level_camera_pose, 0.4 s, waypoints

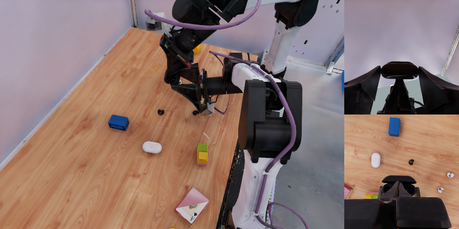R -6 448 511, -68 73 3, 10 6 99, 0. L 19 487 506, -96 25 11, -13 -4 -99, 68. Camera 700, 0 79 61, 100 0 0
R499612378432573503510506599000 L505622377404525511487496401068

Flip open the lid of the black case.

R499611378432573503510506599000 L505622377404525511487496401053
